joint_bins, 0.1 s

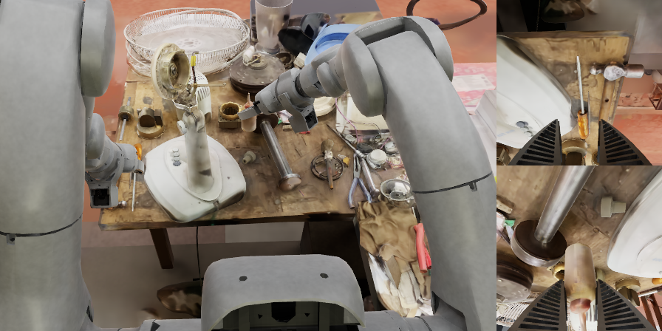R joints 82 17 174 -89 -13 -10 -34, 700 -10 126, 50 48 -73, -70 71 -1, 39. L joints -104 -11 -168 -136 -3 14 17, 527 283 102, 54 0 -84, 0 100 0, 49. Camera -121 36 868, 65 -4 -76, -4 -100 1

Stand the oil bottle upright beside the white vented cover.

122 129 128 140 127 133 126 54 128 128 128 128 128 128 128 106
